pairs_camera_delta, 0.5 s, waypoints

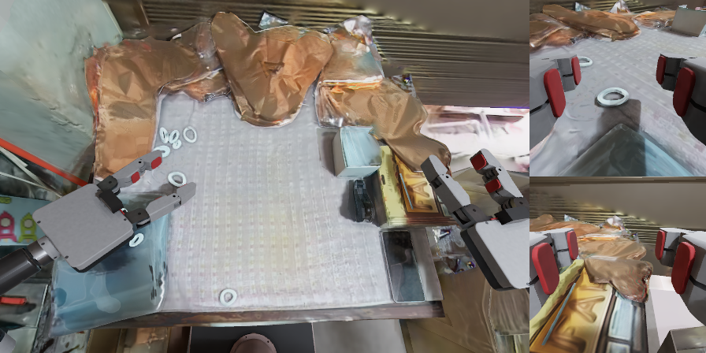R 427 -39 546, -16 -84 52, 99 -11 12, 106. L -222 -10 600, 61 -52 60, 73 65 -19, 106. Camera 623, 5 -36 -93

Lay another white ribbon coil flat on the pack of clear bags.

R: position x=+1 y=-1 z=-2 rotation rx=-0.2 ry=-0.4 rz=-0.1 grip=-1 | L: position x=-6 y=-4 z=+2 rotation rx=+1.4 ry=+0.1 rz=-0.1
